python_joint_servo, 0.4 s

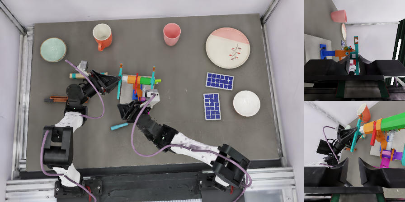R joints 58 94 59 16 27 55, 307 86 198, 82 48 -30, 15 -70 -70, 33. L joints -6 107 48 58 46 -87, 424 110 180, 60 -80 -3, 0 -4 100, 28. Camera -14 -11 1441, 26 -1 -97, -5 -100 0
right.servo_j([1.011, 1.636, 1.036, 0.273, 0.466, 0.956])
right.gripper.move(0.033)
left.servo_j([-0.111, 1.873, 0.831, 1.019, 0.810, -1.518])
left.gripper.move(0.028)

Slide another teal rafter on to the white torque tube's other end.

left.servo_j([-0.120, 1.871, 0.830, 1.019, 0.804, -1.519])
left.gripper.move(0.000)
